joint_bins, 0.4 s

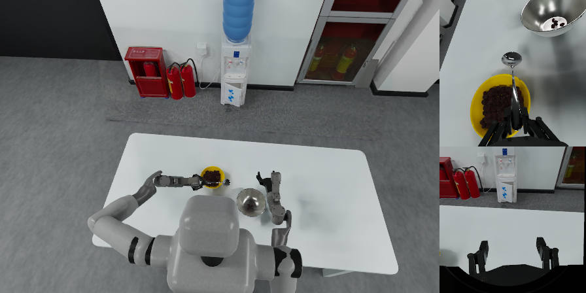R joints -21 9 4 -120 8 25 7, 468 -237 223, 95 12 -27, 14 -99 2, 72. L joints -36 55 65 -89 -21 -7 -34, 437 96 115, 29 -79 -54, -93 -9 -36, 14. Camera -123 -23 1349, 55 3 -83, 8 -100 1

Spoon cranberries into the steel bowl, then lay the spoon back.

128 128 128 128 128 128 128 255 128 114 114 177 104 115 91 0
